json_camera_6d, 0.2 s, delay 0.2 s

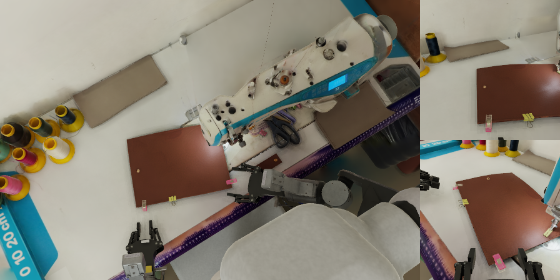R 66 109 1044, -88 -7 47, 20 -95 24, 60. L -166 222 1029, -11 -75 65, 99 -13 3, 24. Camera 1082, 0 -25 -97
{"right": {"position": [0.066, 0.109, 1.044], "rotation": [-0.430, -0.306, -0.849, 0.199, -0.950, 0.242], "gripper": 0.060}, "left": {"position": [-0.166, 0.222, 1.029], "rotation": [-0.061, -0.646, -0.761, 0.992, -0.127, 0.029], "gripper": 0.024}}

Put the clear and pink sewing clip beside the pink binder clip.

{"right": {"position": [0.066, 0.109, 1.044], "rotation": [-0.430, -0.307, -0.849, 0.200, -0.949, 0.243], "gripper": 0.060}, "left": {"position": [-0.169, 0.207, 1.043], "rotation": [-0.049, -0.650, -0.758, 0.995, -0.099, 0.021], "gripper": 0.024}}
